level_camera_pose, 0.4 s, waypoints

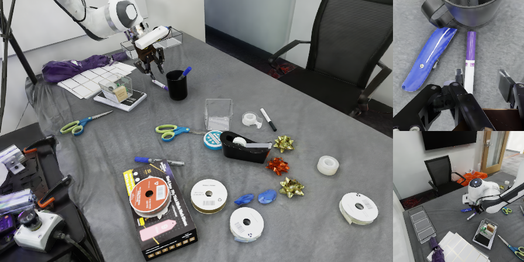R -200 555 992, 29 95 -9, -71 15 -68, 47. Camera 629, -4 67 74, 100 6 0
R450639498529595491429515432047

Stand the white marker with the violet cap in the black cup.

R452641499529595491428515432047
